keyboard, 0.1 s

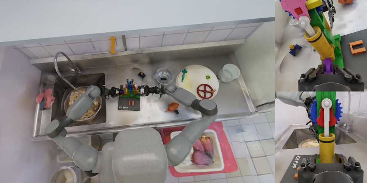R -35 1166 418, -96 27 3, 3 0 100, 51. L -152 1199 425, 71 66 24, -4 38 -92, 22. Camera 1285, -1 94 34, 100 2 0

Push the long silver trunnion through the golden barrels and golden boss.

R> d5 r2 s1 L> x22
